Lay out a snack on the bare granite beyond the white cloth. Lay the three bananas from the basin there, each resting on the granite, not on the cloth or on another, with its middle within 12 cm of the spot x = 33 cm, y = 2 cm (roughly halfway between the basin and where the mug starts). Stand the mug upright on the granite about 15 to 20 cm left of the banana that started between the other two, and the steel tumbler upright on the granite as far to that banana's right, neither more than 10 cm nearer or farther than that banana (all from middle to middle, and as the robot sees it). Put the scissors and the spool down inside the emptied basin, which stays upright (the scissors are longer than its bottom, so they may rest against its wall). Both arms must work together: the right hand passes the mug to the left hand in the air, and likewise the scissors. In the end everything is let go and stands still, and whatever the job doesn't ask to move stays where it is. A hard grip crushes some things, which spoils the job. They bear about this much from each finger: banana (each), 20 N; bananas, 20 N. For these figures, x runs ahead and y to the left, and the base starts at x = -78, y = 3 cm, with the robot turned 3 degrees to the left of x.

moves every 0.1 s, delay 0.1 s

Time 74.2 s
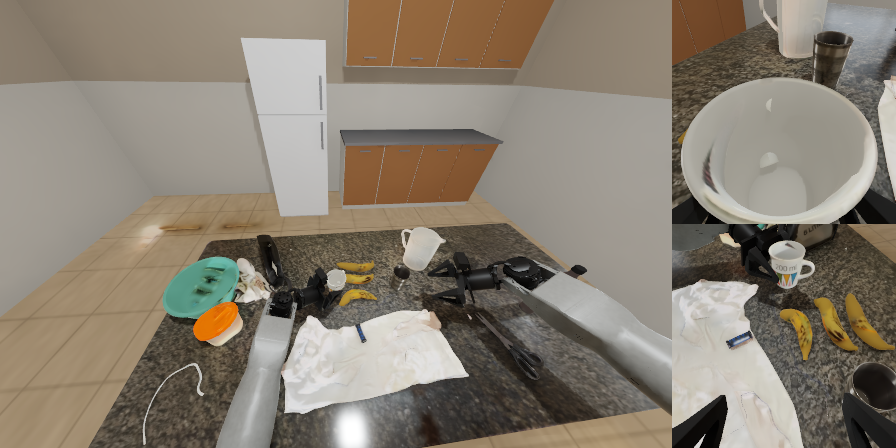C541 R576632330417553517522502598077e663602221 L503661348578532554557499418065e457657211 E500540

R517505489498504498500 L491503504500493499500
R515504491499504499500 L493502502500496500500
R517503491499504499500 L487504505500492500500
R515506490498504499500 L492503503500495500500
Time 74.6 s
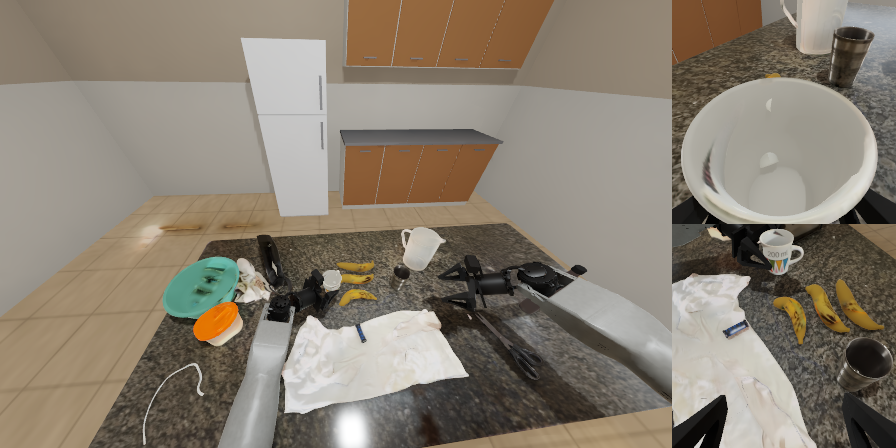C541 R583632328419554522529503596077e667597215 L499663349573533560564499423065e459657208 E500540

R516507489498504499500 L490504505500493499500
R516505490499504499500 L493504502500495500500
R519505490498505499500 L489505504500493500500e501500494
R513506490498504499500 L493503502500496500500e497500496
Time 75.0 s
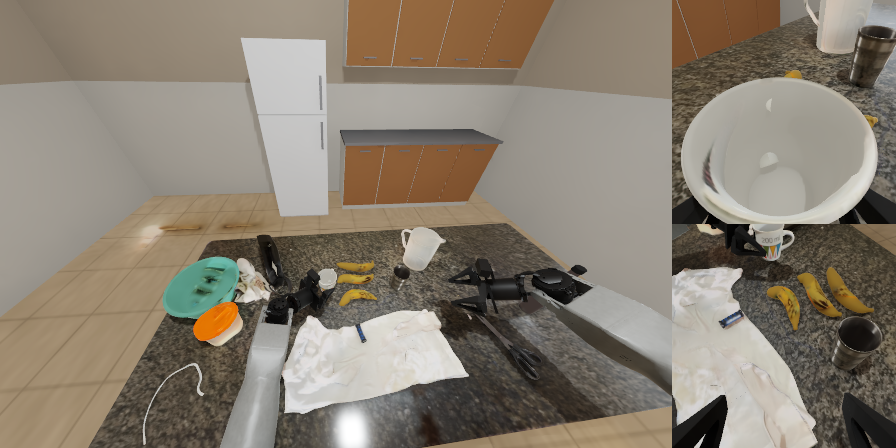C541 R591633326422556527534503594077e668594209 L494664351567532566570499429065e461657207 E500540

R518508489498505499496 L489507504501493500500
R514507490498504499500 L493506502500495500500
R523508488497506499500 L490509505500492500500
R527510485497508498500 L488512506500491499500
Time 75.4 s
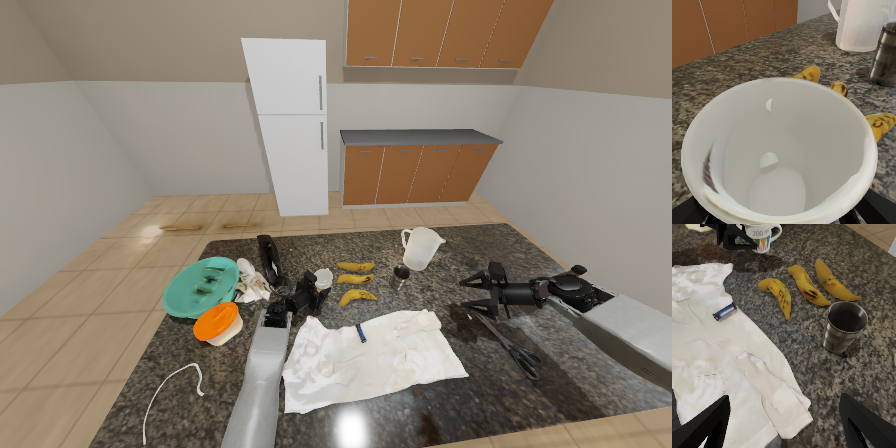C541 R596633324424556532540502592073e667594203 L491666353562532571576500434065e462657205 E500540

R534510485498510498500 L488518506500488499500e508499492
R532516482496510499500 L491521505500488500500e506499491
R529516483496509499500e483518472 L492521503500490500500
R519511488497506499500e485518481 L497514501500494500500
